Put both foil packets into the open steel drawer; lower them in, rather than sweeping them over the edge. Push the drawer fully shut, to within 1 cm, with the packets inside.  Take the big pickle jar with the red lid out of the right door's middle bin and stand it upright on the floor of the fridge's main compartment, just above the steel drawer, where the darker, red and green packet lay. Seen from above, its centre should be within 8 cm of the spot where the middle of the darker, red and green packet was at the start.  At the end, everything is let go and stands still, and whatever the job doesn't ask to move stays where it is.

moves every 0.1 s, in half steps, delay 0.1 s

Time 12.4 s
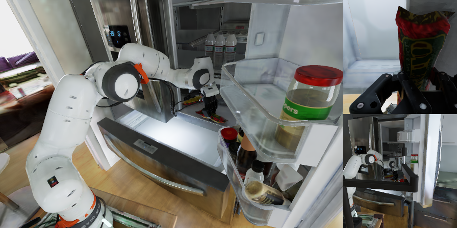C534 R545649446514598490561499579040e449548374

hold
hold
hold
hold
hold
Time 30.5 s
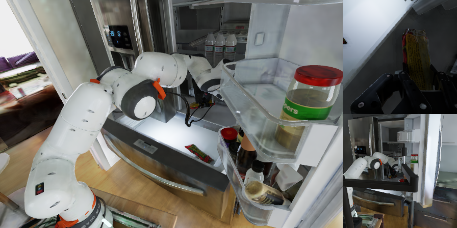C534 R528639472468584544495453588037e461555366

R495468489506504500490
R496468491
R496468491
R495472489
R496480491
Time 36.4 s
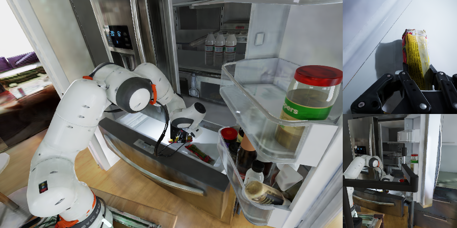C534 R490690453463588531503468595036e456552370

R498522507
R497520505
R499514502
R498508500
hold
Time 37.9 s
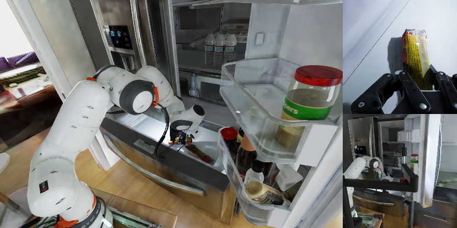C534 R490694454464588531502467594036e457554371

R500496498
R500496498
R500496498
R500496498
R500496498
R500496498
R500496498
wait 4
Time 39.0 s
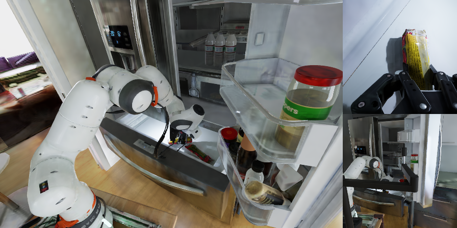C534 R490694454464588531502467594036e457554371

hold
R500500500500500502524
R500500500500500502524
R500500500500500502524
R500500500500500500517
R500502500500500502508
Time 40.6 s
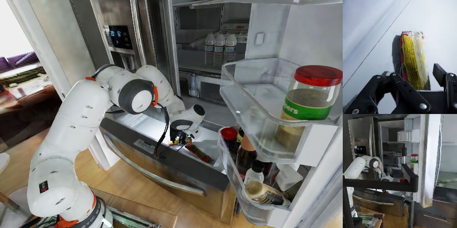C534 R490693453463588531502467594060e456553370

R520370448
R517348430497498497500
R510342417495496495500
R493352399492490492500
R480368381489486488500
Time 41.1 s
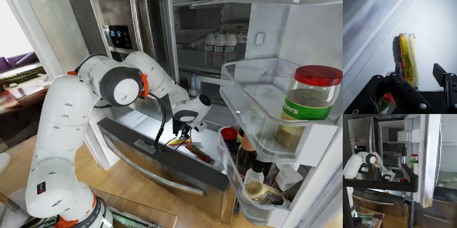C534 R495671446462587533502465594060e450541362

R467388364486482485500
R460402353483478484500
R458424360483480484500
R459442370485482483500
R461454380487482483500
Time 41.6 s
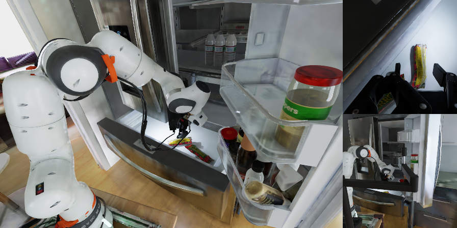C534 R491653425465590525491470595060e435526351

R470470408488486486500
R473478410489486488500
R474482406489486488500
R471484396488486486500
R478484413491488488500
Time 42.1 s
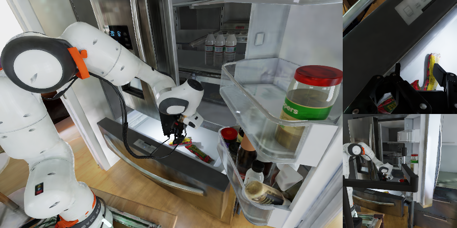C534 R485649410468593518482475595060e424520344

R477484411490488486500
R476484407490486486500
R474486397490484484500
R481488416490488486500
R480488414492488484500
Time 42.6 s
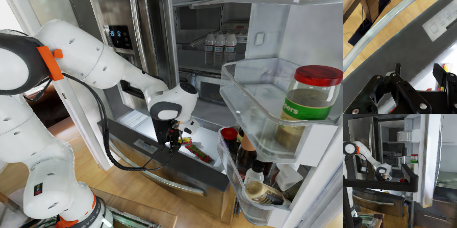C534 R480648395470595512474479594060e415517339

R481488410492488484500
R481490400489486482500
R487490417492488484500
R487500417491486482500
R486510415491484480500
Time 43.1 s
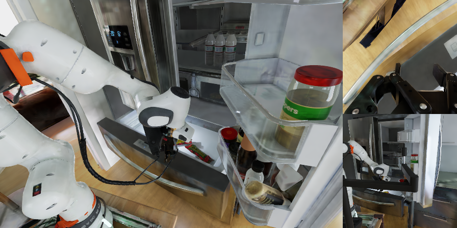C534 R475648380473596507467484593060e406516333

R487518410490482478500
R493544425490480476500
R502564444490480476500
R507568461490480476500
R516578481490480478500
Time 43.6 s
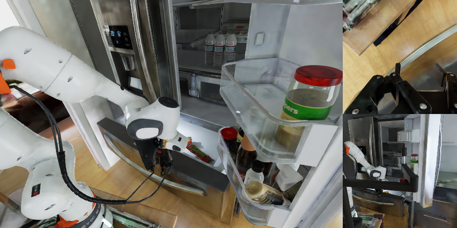C534 R470655368480598500457491590060e401515331

R523586500491478480500
R525574508492482484500
R536556528494484485500
R548536543497488486500
R560518559498490486500
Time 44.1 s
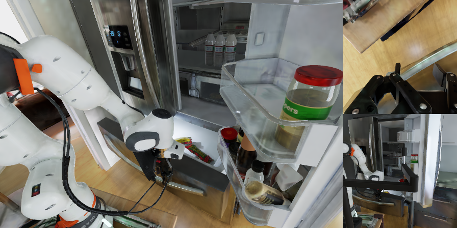C534 R471668366487599495448498585060e410516335

R568508571501492487500
R577504582501492487500
R581504591501494487500
R575504582501496487500
R582504595503496487500
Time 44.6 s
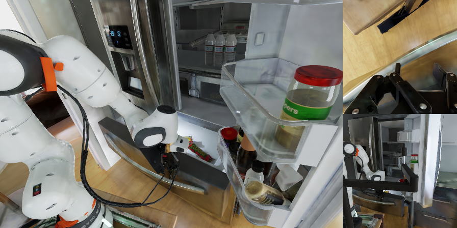C534 R477669374490599495443499582060e416517339

R588504603503496487500
R585504600503498489500
R589504605503498489500
R589504607503498489500
R583504600503498489500
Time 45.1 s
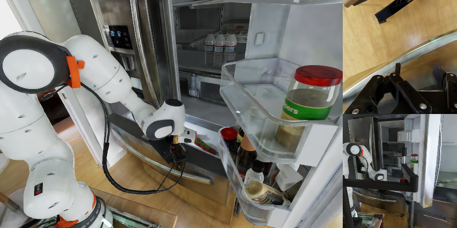C534 R488669388493600497441498581060e425520344

R584504602501498489500
R586504604501498489500
R581504597500498492500
R581504601502498491500
R582504603502498491500
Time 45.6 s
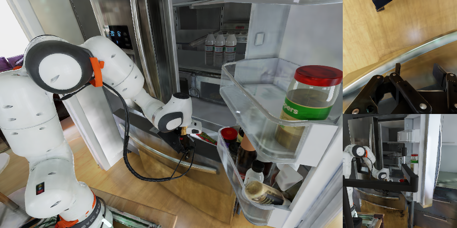C534 R497669399496600499439499579060e432524349

R579504598500498492500
R573504591500498492500
R567504584500500492500
R560504573500500492500
R551502563499500494500
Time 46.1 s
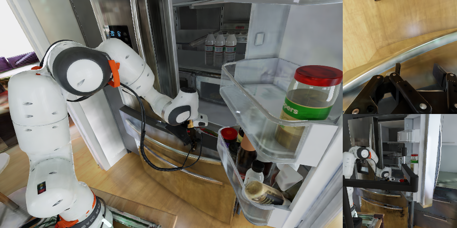C534 R506669411497600500437498578060e438528354

R545502555499502494500
R541502549499502494500
R539500546498502492500
R536500544498502492500
R536500543498502492500
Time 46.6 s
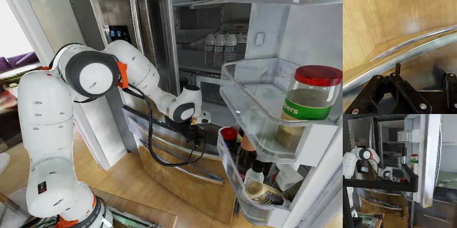C534 R510669416497600500437498578060e442531357

R536500543499502494500
R533500539499502494500
R529500534498502492500
R526500530498502492500
R523500527498502492500
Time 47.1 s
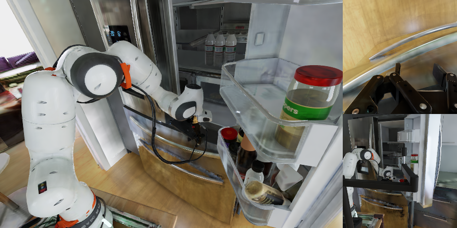C534 R512670418497600500437498578060e443533358

R523498525498502492500
R523498525498502492500
R521498526499502494500
R518500520
R515500517
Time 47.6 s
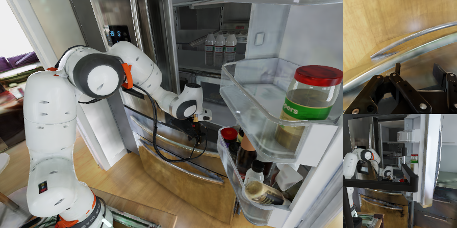C534 R513670420499600498437500578060e444533359

R515500517
R515500517
R515500517
R499478494503504495529
R482458471502504493529
R480416454503510487526
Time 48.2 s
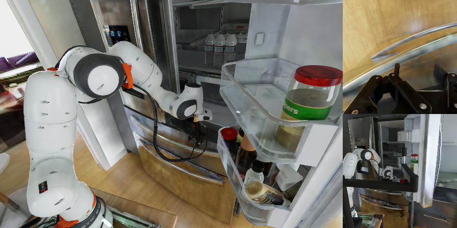C534 R513669419499600498438501578072e441532357

R474376439503516481517
R473346428504522474508
R471378435503518479500
R466382430501520479500
R466384424501522479500
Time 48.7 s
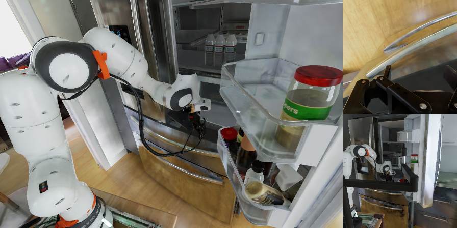C534 R515650414510600500446506584089e431524351

R469372419500526475500
R471360412499530473500
R469354409499532473500
R467354403499532473500
R468360401499532473500
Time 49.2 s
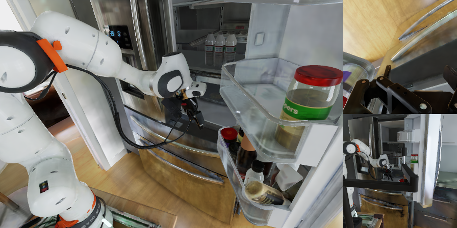C534 R517625405526597498463512592089e414517339

R471366394499532471500
R474372389499532471500
R477378386499534471500
R477384386497534472500
R479388384497534472500
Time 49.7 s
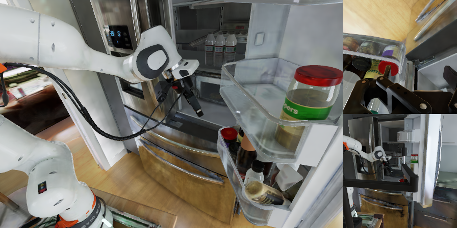C534 R518598391543590492487515598089e395516328

R479392386496532470500
R482394383496532470500
R482398381496532470500
R483402378497534472500
R486402380495534472500
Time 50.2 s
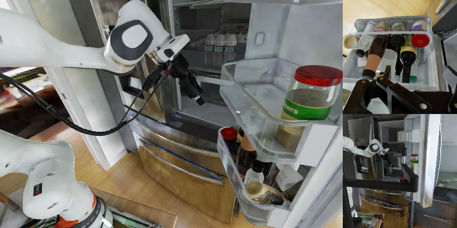C534 R521573373557580482511514598089e381518322

R490402381495534472500
R495400384495532472500
R506402385496532474500
R514406385496534474500
R528426400496530476500
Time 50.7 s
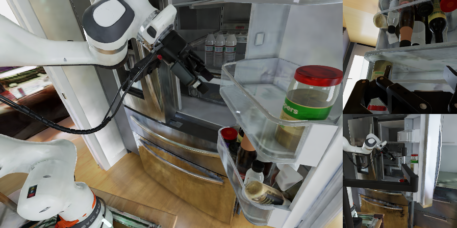C534 R523552353567568470534509594089e372522322

R536448414495526481500
R541466434496522484500
R541480452497516488500
R543490466496510491500
R542498477496506493500
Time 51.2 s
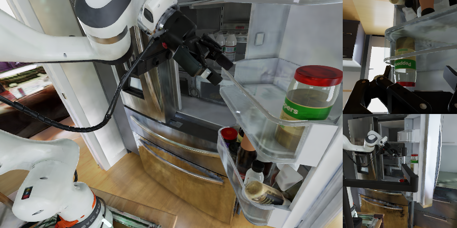C534 R530540338569560458550504587089e372521326

R538502480497506495500
R533502483497504495500
R528502487497502497500
R524504490495502497500
R522504490
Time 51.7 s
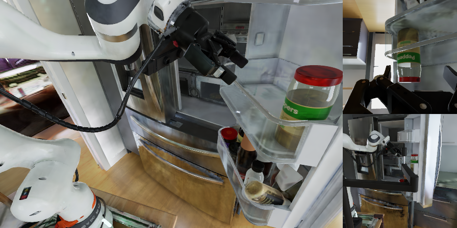C534 R535538334569557455554501584089e377519328

R522506490495500497500
R522506490495500497500
R517508494
R512508497
R506510499
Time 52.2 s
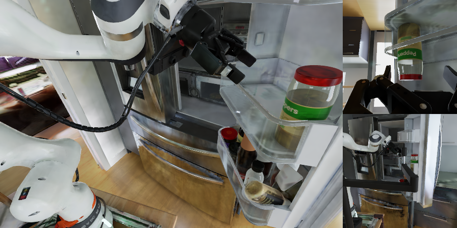C534 R538537332568556453556501583089e379519329

R504510499
R502510500
R502510500
R502512500
R500512498
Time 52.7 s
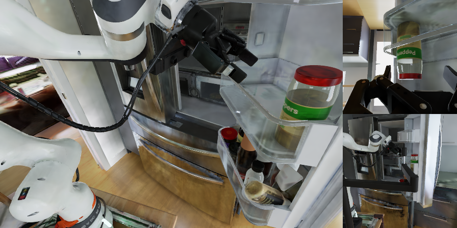C534 R539537332569555453556501583089e380518330

R498510499
R496506499
R494502500
R494500500
R494498500
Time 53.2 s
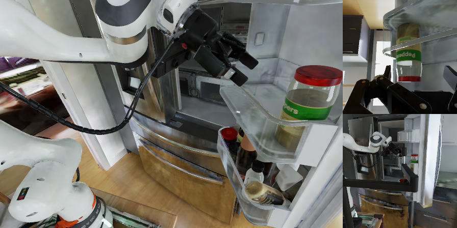C534 R540539332569555453555502583089e380518330

R494498500
R494498500
R496498499
hold
hold
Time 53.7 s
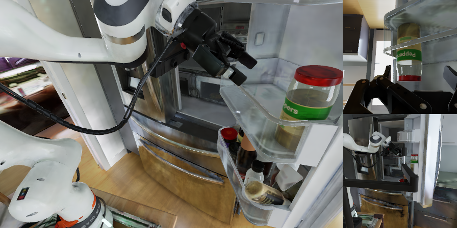C534 R539538332569555453555503584089e379519330

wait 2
R523502484
R546500470
R571506455502500500500
R589510446
R586506455
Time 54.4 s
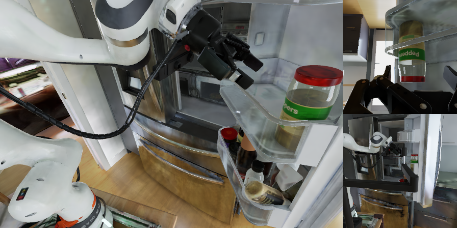C534 R542539328569555453555502584089e381518330

R583510462
R577512470
R568512474
R562512476
R555510480
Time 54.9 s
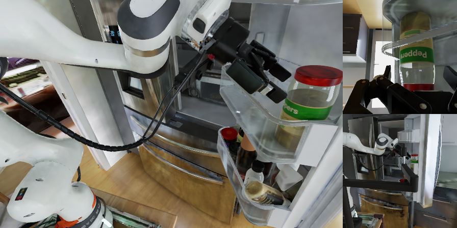C534 R553543321569555454555502584089e390516330

R549508483
R544506487
R539502490
R535502491
R533504492
